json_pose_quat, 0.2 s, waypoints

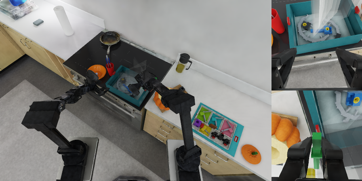R 470 -71 177, 19 -6 -98, 67 74 8, 16. L 427 208 250, 61 -51 -60, -64 -77 0, 78. Camera -99 -23 1082, 51 2 -86, 5 -100 1
{"right": {"position": [0.470, -0.071, 0.177], "rotation": [0.099, 0.362, 0.927, 0.006], "gripper": 0.016}, "left": {"position": [0.427, 0.208, 0.250], "rotation": [0.154, 0.841, -0.303, 0.420], "gripper": 0.078}}

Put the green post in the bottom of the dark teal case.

{"right": {"position": [0.464, -0.043, 0.168], "rotation": [0.126, 0.314, 0.941, -0.012], "gripper": 0.000}, "left": {"rotation": [0.153, 0.842, -0.303, 0.420]}}
